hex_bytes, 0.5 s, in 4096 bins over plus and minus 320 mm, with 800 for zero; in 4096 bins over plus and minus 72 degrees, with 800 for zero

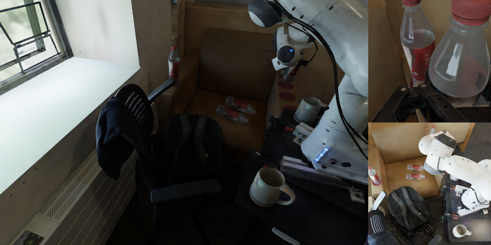R 641 503 1134, 56 41 72, 77 6 -64, 62. Camera 588, 1 65 76, 100 -1 0

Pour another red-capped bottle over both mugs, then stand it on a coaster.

7FE7FE8027FD800801BFA
